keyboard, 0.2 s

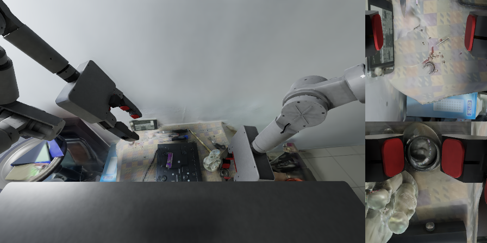R 209 622 161, -5 100 0, -6 0 -100, 23. L -215 476 336, 31 95 9, 3 8 -100, 106. Base. Head 0 52. Camera 638, 1 79 61, 100 -1 0

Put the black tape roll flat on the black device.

R> f1 s1 x12
